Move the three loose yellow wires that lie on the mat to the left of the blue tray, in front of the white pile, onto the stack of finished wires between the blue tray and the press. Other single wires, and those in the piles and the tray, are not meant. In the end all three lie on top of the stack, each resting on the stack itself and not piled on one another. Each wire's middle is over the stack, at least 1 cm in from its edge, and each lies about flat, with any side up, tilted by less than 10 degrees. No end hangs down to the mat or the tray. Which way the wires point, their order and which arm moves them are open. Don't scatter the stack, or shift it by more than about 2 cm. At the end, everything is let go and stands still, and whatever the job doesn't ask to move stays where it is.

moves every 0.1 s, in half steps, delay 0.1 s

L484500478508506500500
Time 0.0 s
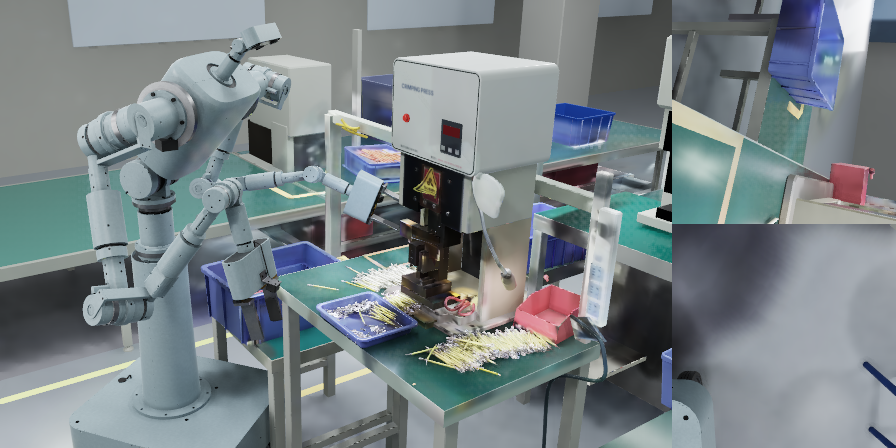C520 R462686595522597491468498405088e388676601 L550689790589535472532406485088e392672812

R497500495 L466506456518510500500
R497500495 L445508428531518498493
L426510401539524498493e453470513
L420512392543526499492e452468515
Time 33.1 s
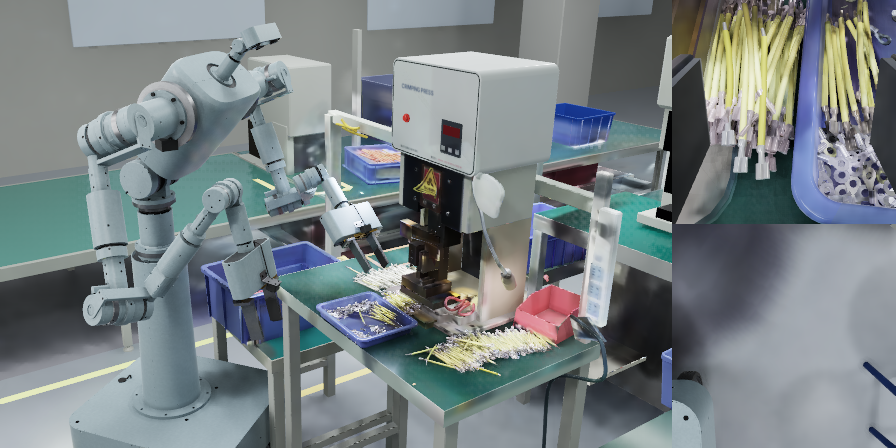C520 R462686595522597491468498405088e388676601 L525686679547564439420500440051e466677801

hold
hold
hold
hold
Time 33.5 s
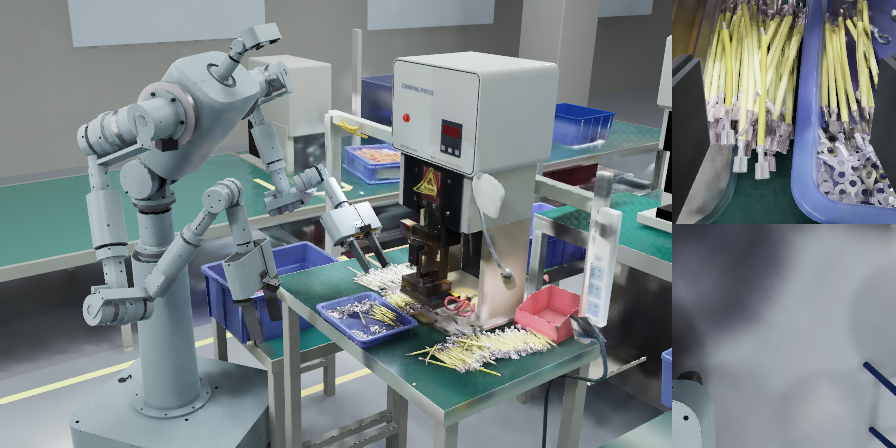C520 R462686595522597491468498405088e388676601 L525686679547564439420500440051e466677801

hold
hold
hold
hold
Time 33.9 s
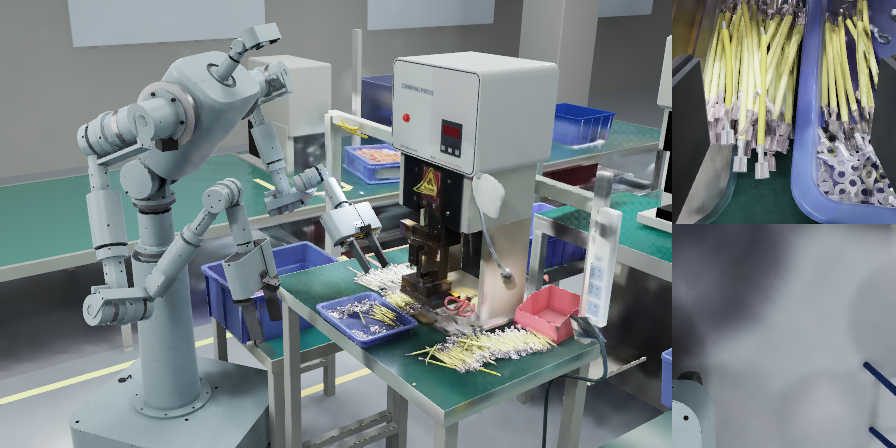C520 R462686595522597491468498405088e388676601 L525686679547564439420500440051e466677801

hold
hold
hold
hold
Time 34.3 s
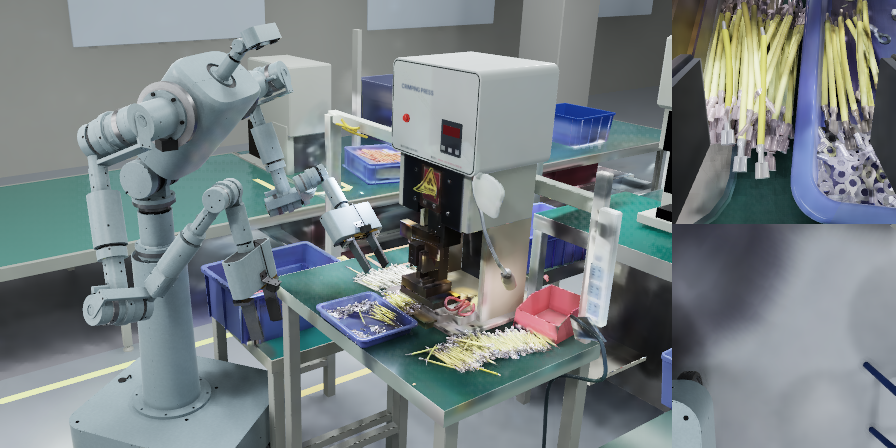C520 R462686595522597491468498405088e388676601 L525686679547564439420500440051e466677801

done
